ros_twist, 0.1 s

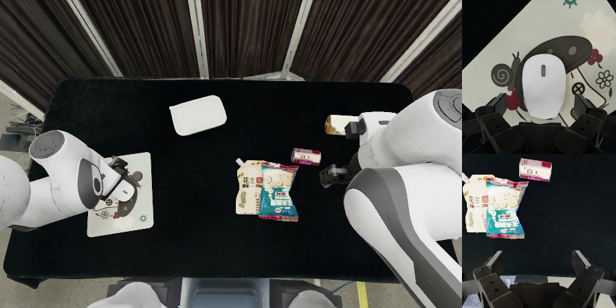R 325 -271 270, 0 0 -100, 5 -100 0, 85. L 350 367 46, 1 -1 -100, -87 50 -1, 85. Camera 159 -7 853, 36 1 -93, 5 -100 1

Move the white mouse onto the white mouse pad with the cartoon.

right_twist: {linear: {x: 0.000, y: 0.000, z: 0.000}, angular: {x: 0.00, y: 0.00, z: 0.00}}
right_gripper: {position: 0.085}
left_twist: {linear: {x: 0.001, y: -0.001, z: 0.123}, angular: {x: 0.00, y: 0.00, z: 0.00}}
left_gripper: {position: 0.085}
